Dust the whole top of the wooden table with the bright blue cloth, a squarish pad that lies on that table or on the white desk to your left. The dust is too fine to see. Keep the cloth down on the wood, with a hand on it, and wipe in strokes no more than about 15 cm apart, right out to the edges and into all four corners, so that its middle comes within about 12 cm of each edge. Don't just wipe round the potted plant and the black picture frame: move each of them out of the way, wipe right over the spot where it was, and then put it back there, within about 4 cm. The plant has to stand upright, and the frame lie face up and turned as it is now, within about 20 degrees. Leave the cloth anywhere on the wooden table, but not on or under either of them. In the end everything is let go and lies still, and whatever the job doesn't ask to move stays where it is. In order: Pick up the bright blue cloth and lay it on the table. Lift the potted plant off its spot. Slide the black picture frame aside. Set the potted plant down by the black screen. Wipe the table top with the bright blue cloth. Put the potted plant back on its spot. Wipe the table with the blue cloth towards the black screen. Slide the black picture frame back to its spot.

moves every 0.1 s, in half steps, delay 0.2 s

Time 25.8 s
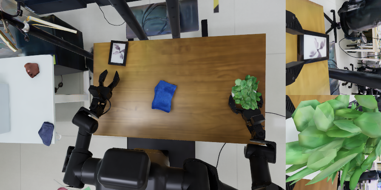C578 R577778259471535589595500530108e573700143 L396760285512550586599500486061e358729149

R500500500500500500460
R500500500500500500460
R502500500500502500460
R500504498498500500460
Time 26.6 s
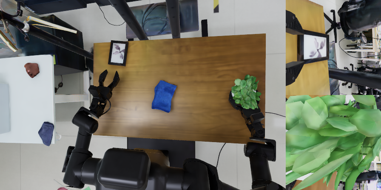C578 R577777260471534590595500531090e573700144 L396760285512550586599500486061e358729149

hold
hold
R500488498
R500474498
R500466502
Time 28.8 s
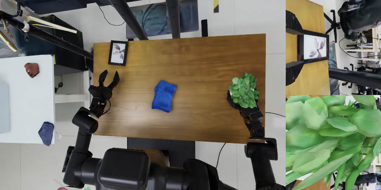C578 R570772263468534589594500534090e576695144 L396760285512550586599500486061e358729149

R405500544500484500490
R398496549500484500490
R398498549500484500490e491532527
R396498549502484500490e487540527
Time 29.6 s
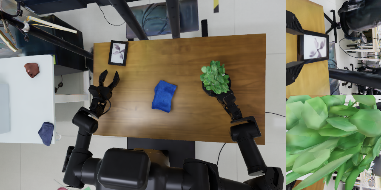C578 R533772280451535580585500552090e574705156 L396760285512550586599500486061e358729149

R398494551502484500490
R398494551502484502490
R396492551502484502490e459552548
R398494551502486500490e454550549
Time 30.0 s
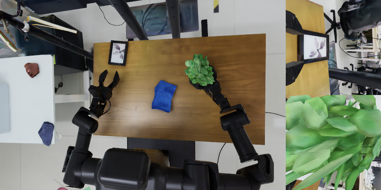C578 R513773290442535574579500561090e569713165 L396760285512550586599500486061e358729149

R400494551502486500490
R400496549500484500490
R400496551500486502490
R398494551502486502490
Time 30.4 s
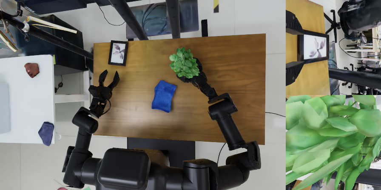C578 R493773299435535567572500569090e560721176 L396760285512550586599500486061e358729149

R396496549502484500490
R404496546500484500490
R413494545500486500490
R423498540502490500490
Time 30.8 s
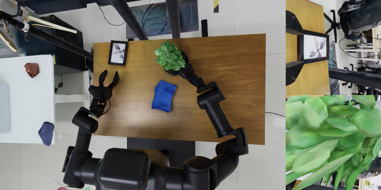C578 R474773308428535560564501576090e550726188 L396760285512550586599500486061e358729149

R430500535502490500490
R454510519500492500490
R477516512
R492524503
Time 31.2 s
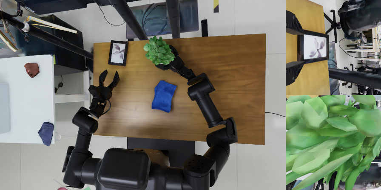C578 R461773314424534556559500580090e542728197 L396760285512550586599500486061e358729149

R494526499
R496514500
R496506500
R494500499
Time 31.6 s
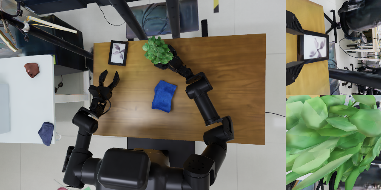C578 R461777314424534556559500580090e539729199 L396760285512550586599500486061e358729149

R494500499
R494500499
R496500500
hold
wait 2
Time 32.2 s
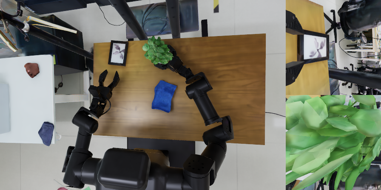C578 R461777314424534555559500581090e539729199 L396760285512550586599500486061e358729149

R500502500
R500504498
R500502498500500500518
R500502498500500500518
R500502498500500500516
R502506498498500500509
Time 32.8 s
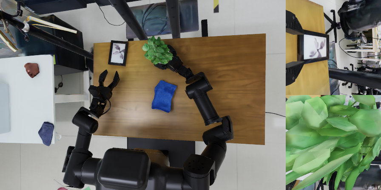C578 R460777315424534556559500581099e539729199 L396760285512550586599500486061e358729149

R502504498
R502504498
hold
hold
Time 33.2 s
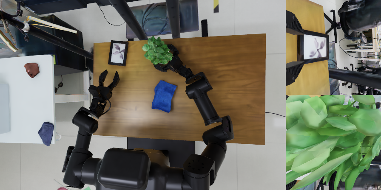C578 R460777314424534555559500581108e539729199 L396760285512550586599500486061e358729149

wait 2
R517500488
R533500475
R553500462
R559498454
R566498453
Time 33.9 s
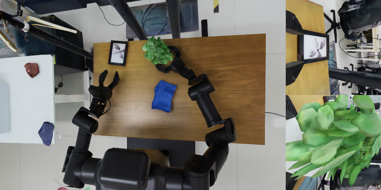C578 R466777310424534555559501581108e544728195 L396760285512550586599500486061e358729149

R564498453
R566474451500504498460
R568452449498508496460
R556438446497508494460
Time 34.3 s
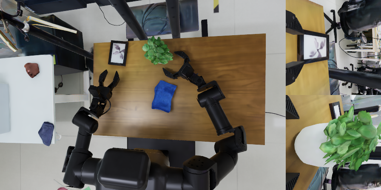C578 R479775301425534556560501580104e555724185 L396760285512550586599500486061e358729149

R545436439495510493460
R509454420491512489468
R476474405488512485478e540458446
R442486387485508486489e519476452
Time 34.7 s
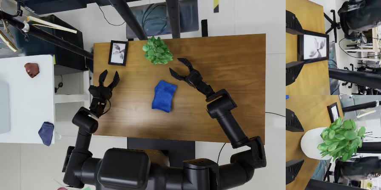C578 R489763290433541562568500574051e568714174 L396760285512550586599500486061e358729149

R434490384483510486500
R430492384487510489500
R428488385491508493500
R438498401494510499500
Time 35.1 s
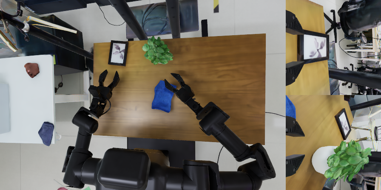C578 R478762269444554563574499567041e571711165 L396760285512550586599500486061e358729149

R450500420498512502500
R475518455498516502500
R488530479498518502500
R498524496498512502500
